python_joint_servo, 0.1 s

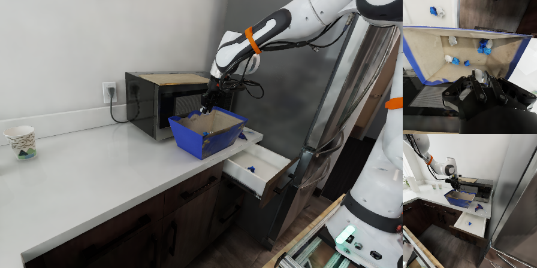R joints 13 14 -5 -116 4 144 -9, 646 97 208, 23 5 -97, -23 97 0, 31. Camera -27 661 496, 70 -57 -43, -58 -80 13
arm.servo_j([0.223, 0.240, -0.082, -2.020, 0.072, 2.508, -0.159])
arm.gripper.move(0.031)

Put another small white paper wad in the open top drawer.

arm.servo_j([0.123, 0.120, -0.114, -2.183, 0.145, 2.554, -0.353])
arm.gripper.move(0.000)
